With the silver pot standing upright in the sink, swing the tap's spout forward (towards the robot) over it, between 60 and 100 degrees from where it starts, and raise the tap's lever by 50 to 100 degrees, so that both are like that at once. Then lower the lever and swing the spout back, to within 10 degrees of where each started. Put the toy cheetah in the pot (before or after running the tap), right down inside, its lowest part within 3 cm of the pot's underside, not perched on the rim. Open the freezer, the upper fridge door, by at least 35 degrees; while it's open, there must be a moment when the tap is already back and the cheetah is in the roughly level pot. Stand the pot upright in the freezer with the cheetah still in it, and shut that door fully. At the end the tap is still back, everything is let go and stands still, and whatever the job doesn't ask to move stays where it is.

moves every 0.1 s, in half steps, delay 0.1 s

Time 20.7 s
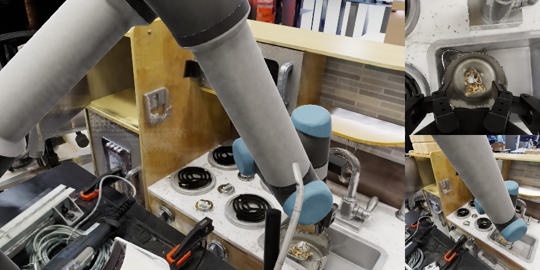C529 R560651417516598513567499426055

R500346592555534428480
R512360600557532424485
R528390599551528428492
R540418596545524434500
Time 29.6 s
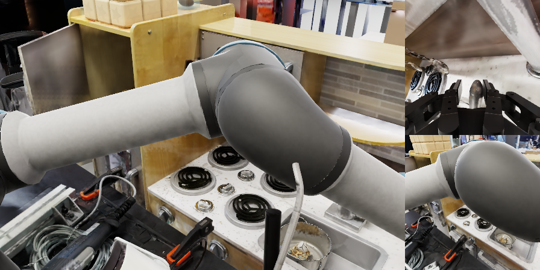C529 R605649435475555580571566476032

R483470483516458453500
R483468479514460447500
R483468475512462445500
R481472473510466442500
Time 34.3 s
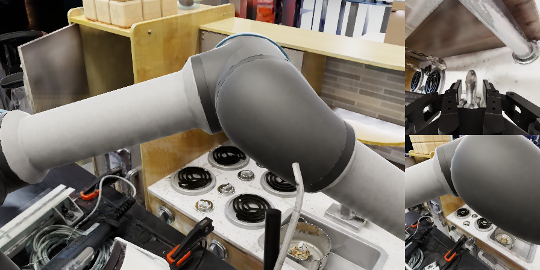C529 R606647427478558579568566470032

R472472441519428421500
R470476441519426419500
R468476441517426419500
R466476441517426419500
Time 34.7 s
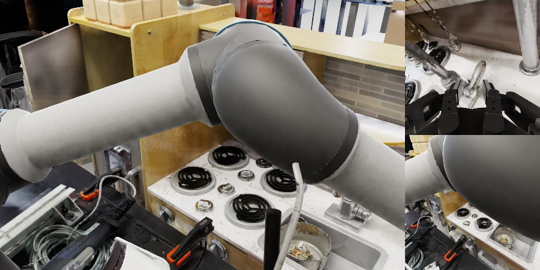C529 R603643420474559576591542498032

R439468440513430425492
R413460440509436432492
R388454447502450450483
R368448453496464464483
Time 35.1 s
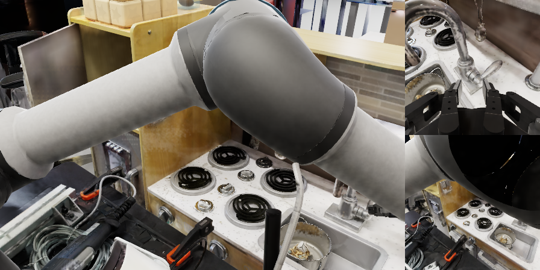C529 R597640413472564572596511527030

R377456475493478478484
R392464495493486486488
R413476522494498492493
R430486543496508496500
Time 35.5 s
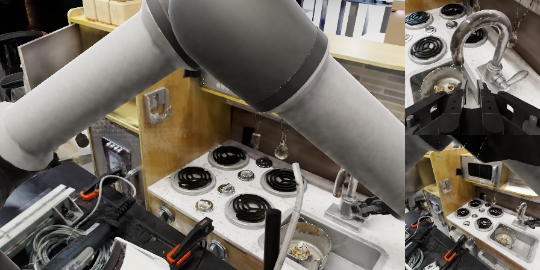C529 R583634409472568568593501538014

R435494563498530498500
R433500577498548500500
R438502591500564500500
R442502601500574500500
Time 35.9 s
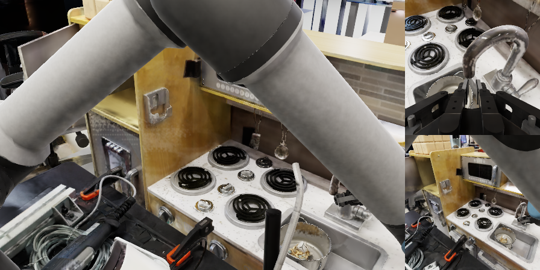C529 R575633415480570569596500528012

R456500600502574500500
R468498599502572500500
R480498589502564500500
R489498579502556500500
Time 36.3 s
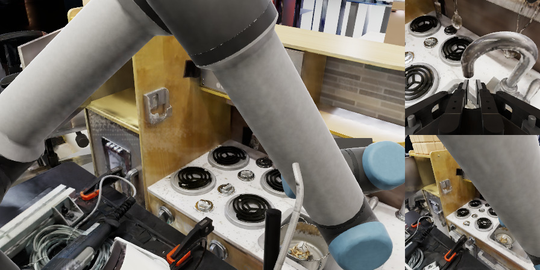C529 R570634425499570571600500501012

R495502566502548500500
R498506556502540500500
R498508540500528500500
R497510528500518500500
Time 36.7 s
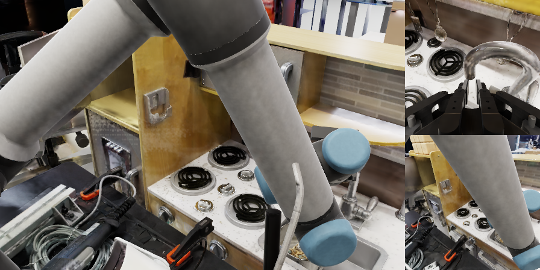C529 R570632434517569570597500476012

R488510491500510502500
R480512457
R481520423498496506500
R486524395498490508500
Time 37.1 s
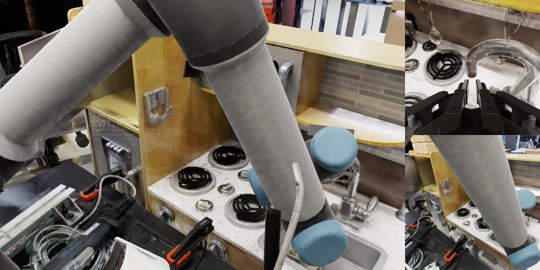C529 R569633434521569569596500470012

R497532372499482514510
R506540356499476518510
R510542361499476520514
R513540369501476520514
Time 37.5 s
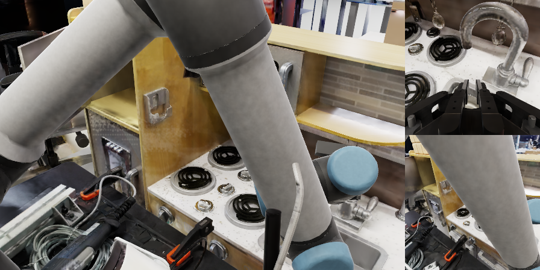C529 R569636420513571569597505476015

R510528405501482514508
R505518438500488510505
R503510466500494506500
R501506484
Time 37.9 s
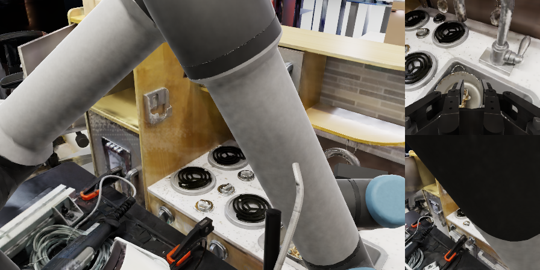C529 R570640407503571570598511484026

R500504492
R500504496
hold
hold
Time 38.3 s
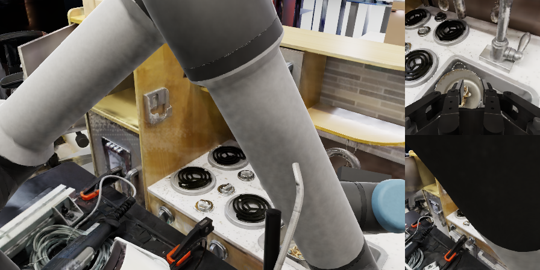C529 R570640406502571570598513485027

hold
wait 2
R502528510502498500500
R507554516502496500500
R513586525502492500500
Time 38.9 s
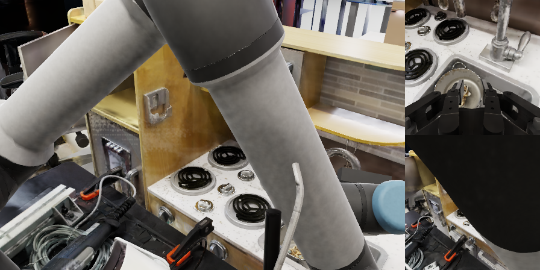C529 R571641406502571570598513485027

R515608533504490498500
R515610535502492498500
R513604535502492498500
R509592534502494500500
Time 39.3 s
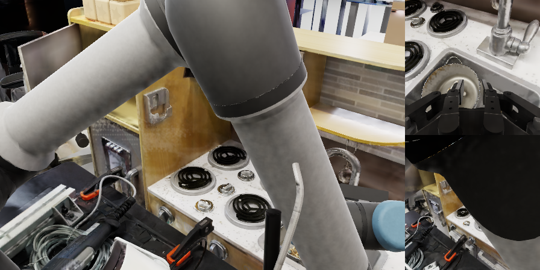C529 R572653409500571571598512488027

R507582532
R503574532
R501570530
R501552524
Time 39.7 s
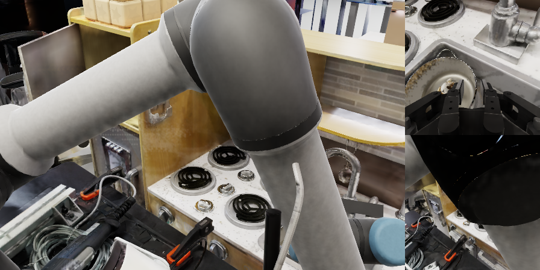C529 R574663412499570571599512490027

R499534518
R499520514500500500473
R498510510500500500473
R498504508500500500473
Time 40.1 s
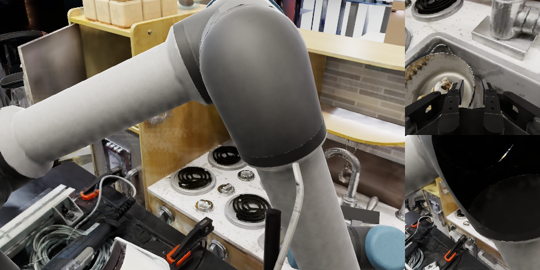C529 R574668414498570571599512490027

R498502506
R498500504500500500483
R498500504500500500493
R498480502500500500493
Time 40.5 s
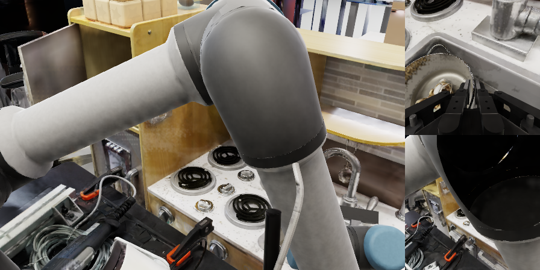C529 R574669414499570571599512490007

R498458500500500500493
R498432500
R498410500
R500384498
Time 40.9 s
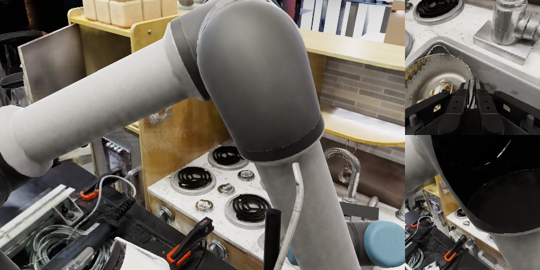C529 R574665415498570571599512490007

R500364496
R500364496
R498368496
R500402496
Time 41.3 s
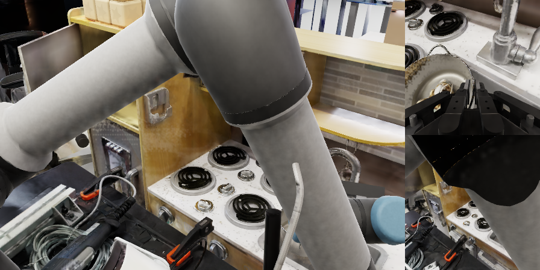C529 R573652415498570571599513490007

R500432496
R500458496
R502476496
R502484496
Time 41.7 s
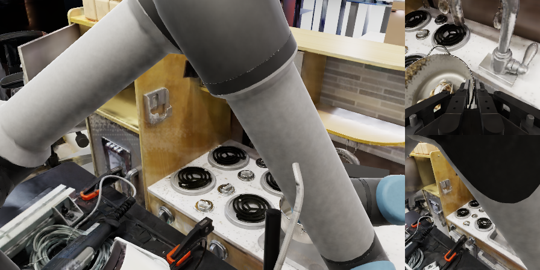C529 R573643415498570571599513490007

R502490496
R502494496
R502498496
hold
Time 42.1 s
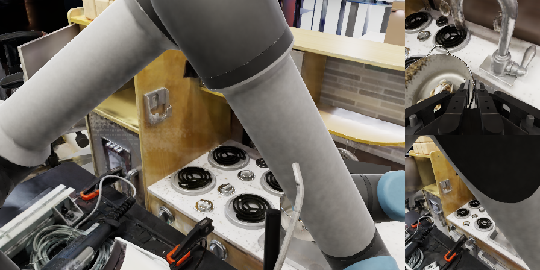C529 R573641414498570571599512490007

hold
hold
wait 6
R478478509500506500493
R457452516500510500493
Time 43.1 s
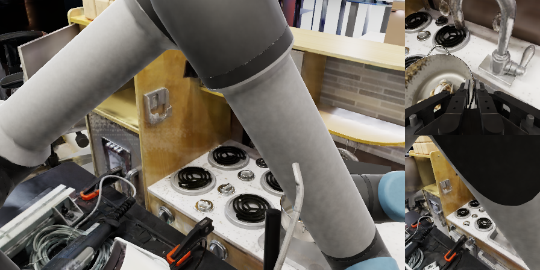C529 R573641414499570571599512490007

R423412527500520500493
R395378536502526500493
R370362540500528500493
R350354540500528500493
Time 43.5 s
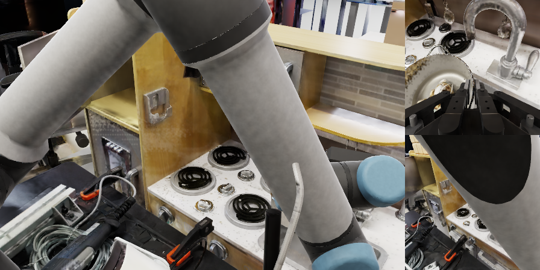C529 R566633416503570571598513483007

R325362535500524498493
R309370530500520498493
R293380523500514498493
R283390519500510498493
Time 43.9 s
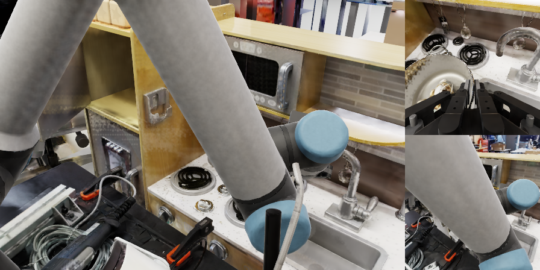C529 R547617420511570570595513472007

R276396515500506500493
R274400513500506500493
R272406516
R271410518500506500493
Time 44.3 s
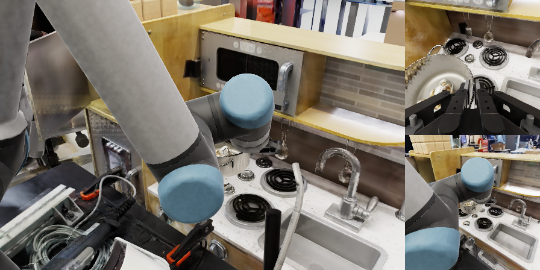C529 R521604422514570570594513469007

R271422526
R271432532500506498493
R274448542500506498493
R274460550500508498493
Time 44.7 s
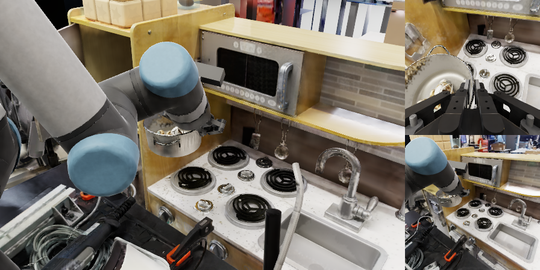C529 R494594425515570569593513467007

R278476559502508500493
R281486565502508500493
R291498579502510500493
R304506590502512500493
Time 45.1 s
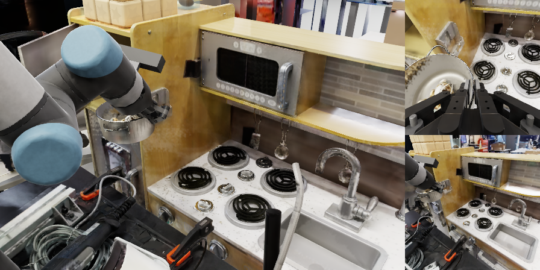C529 R467591432518571569592512464007

R337516611504518498493
R365526626504520498493
R406534642506524498493
R434542655506528498493
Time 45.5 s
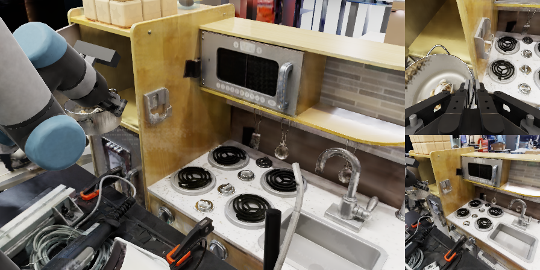C529 R447593445522570567590512458007

R456544650508526498493
R470542641506526498493
R478532603506518498493
R485520569504512498493
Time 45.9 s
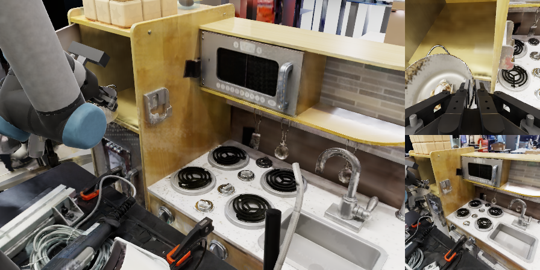C529 R442597461530569566585512449007

R490510538502506498493
R495504520
R496502510
R496500504
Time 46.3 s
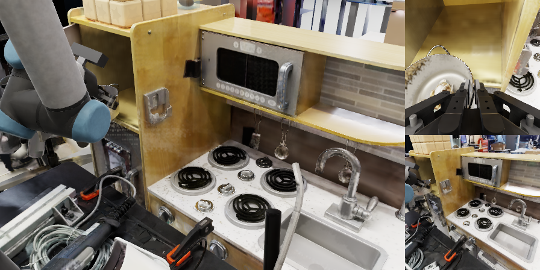C529 R441600469534568566583512445007

hold
hold
hold
hold
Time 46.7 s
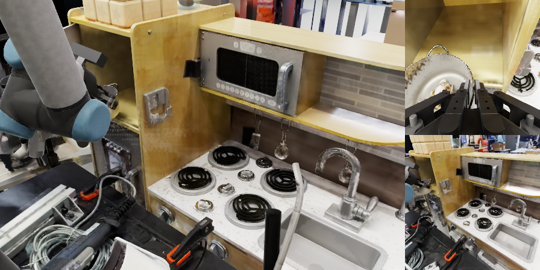C529 R440600469534568565583512445007

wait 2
R511502526500508500493
R520504551500516500493
R531508583500524500493
R540512606500532500493
R547514618500534502493
R551516622500534502493
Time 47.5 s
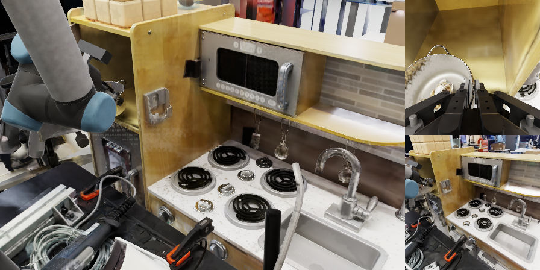C529 R443600478539568562578512438007

R557516616500530502493
R561514610498528502493
R564514597498522502493
R566512589498520502493
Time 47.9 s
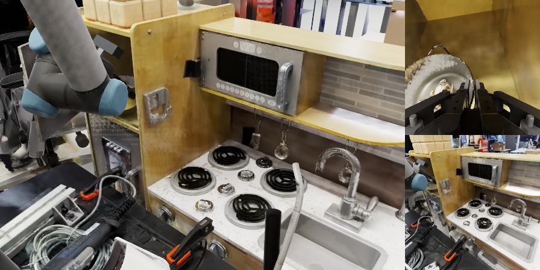C529 R450602492547568557569513429007

R555514570498514502493
R546514554496510502493
R536520537496506502493
R527524527496504504493
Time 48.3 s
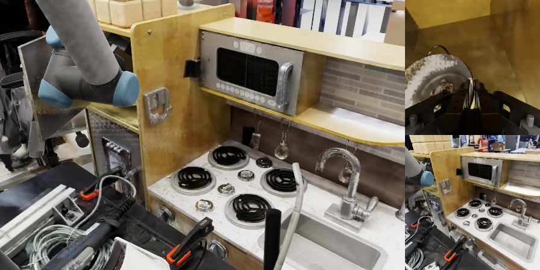C529 R456603501549569553564513424007

R521520515
R514516509
R510510506498502502525
R508508502498500500525
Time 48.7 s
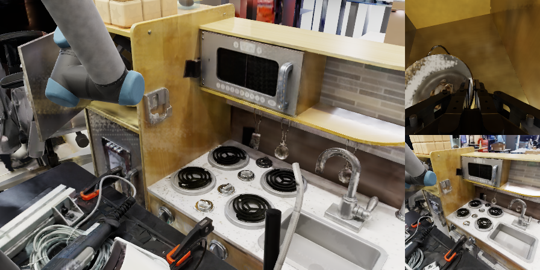C529 R459605503549570552563513424007

R506506502498500500525
R504504500500500500525
R496486494508500492519
R485470487515502481500
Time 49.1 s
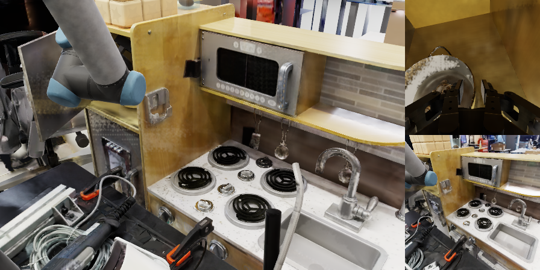C529 R459605503549570552563512423030

R475456477519498475500
R465450469523496473500
R450454448519482477500
R439460428513472483500
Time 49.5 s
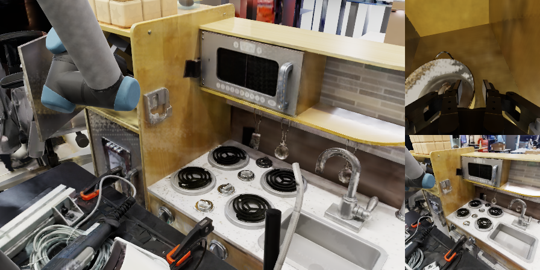C529 R458601501554562556564512424032

R430468407505460488500
R423474389497454488500
R418480365488446489500
R414486347481442487500
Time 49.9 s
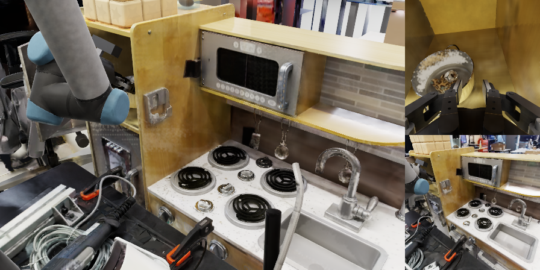C529 R450598491549557565575510435032

R417494327478438489517
R420502313478436493517
R412512310476434499535
R400522310476436503535
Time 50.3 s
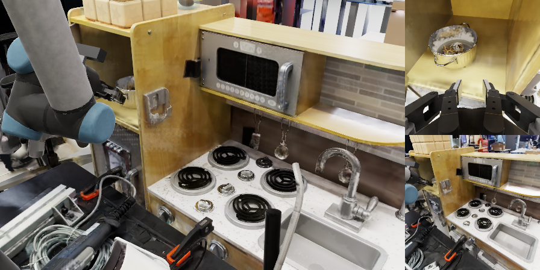C529 R442598475537561570588503452032

R377532331476438505540
R358540352476442505535
R347542390486448503527
R345542422494452502518
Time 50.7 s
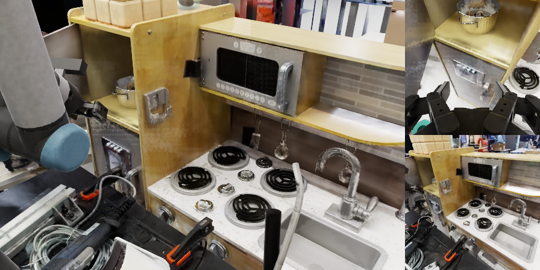C529 R428602451515570570598500479071

R354536456504456500510
R363532478512460499500
R397522488512470499500
R430514495510480500500
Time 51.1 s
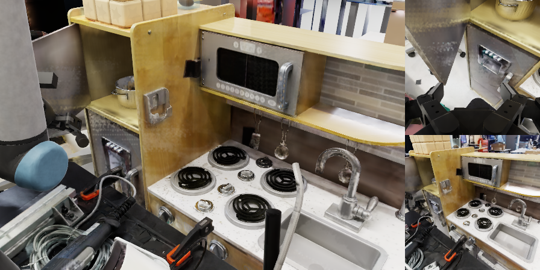C529 R411607445502570571600500497085

R458506496506488500500
R478502497502494500500
R488500497
R492498496
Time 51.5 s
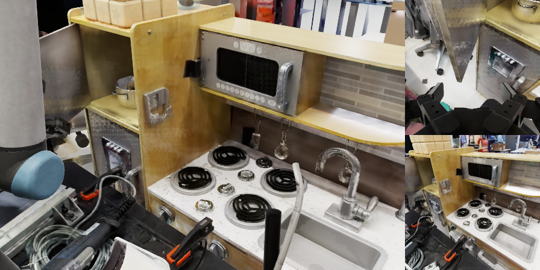C529 R405609445497568573600501503085

R494498496
R496498498
hold
hold
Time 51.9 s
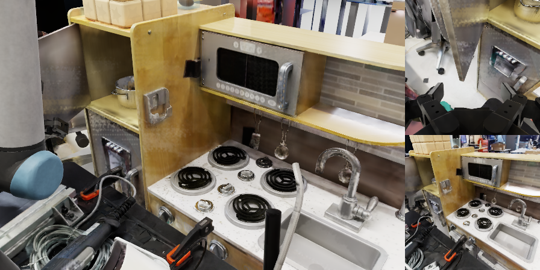C529 R403609444496568573600501504085

hold
hold
hold
hold
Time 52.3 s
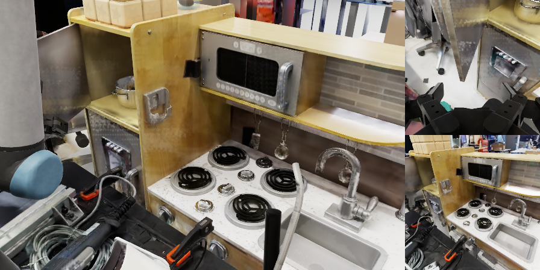C529 R403608444497568573600500504085

R503500514502500500500
R501500530504498500500
R502500544506496500500
R502500554508496500500
R500500558508494500500
R501502560508494502500
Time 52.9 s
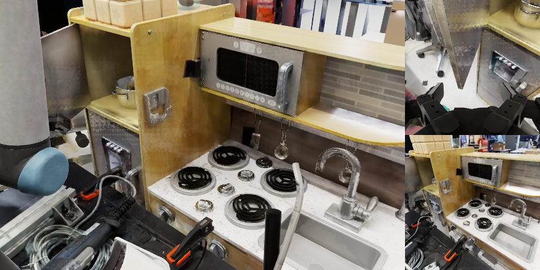C529 R404608449496567575600500505085

R500502546506496502500
R499502532
R521504515
R540504504500502500500
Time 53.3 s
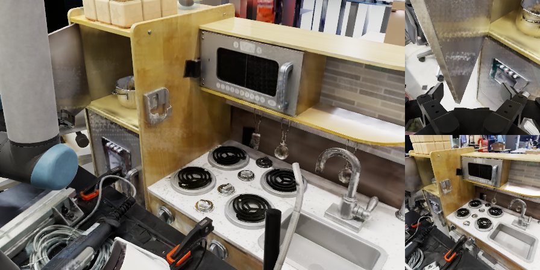C529 R404608455495564576600500507085

R576506493500508500500
R603508486500516500500
R635512482500526500500
R657514483500534500500
